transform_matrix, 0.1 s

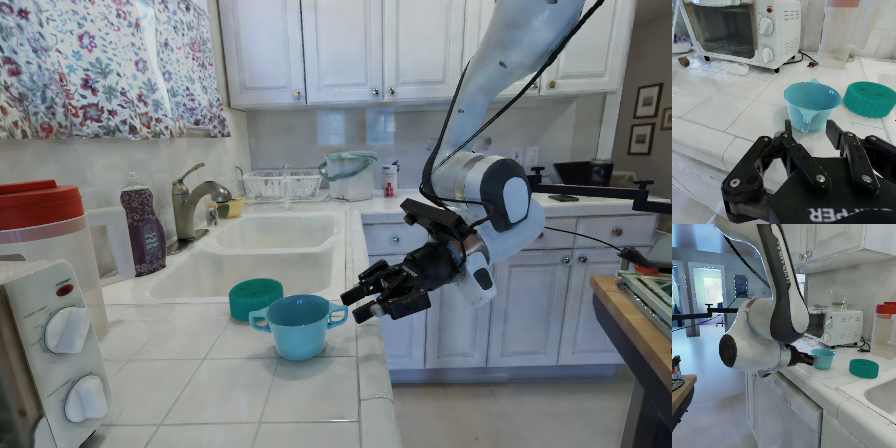R 558 156 60, 75 59 -31, 62 -79 0, 50. Camera 425 588 305, 33 -91 -25, -94 -33 -4
matrix: 0.242 0.617 0.749 0.558 0.188 -0.787 0.588 0.156 0.952 -0.001 -0.307 0.060; gripper: 0.050

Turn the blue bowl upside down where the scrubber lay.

matrix: 0.248 0.616 0.748 0.572 0.188 -0.788 0.587 0.166 0.950 -0.005 -0.311 0.045
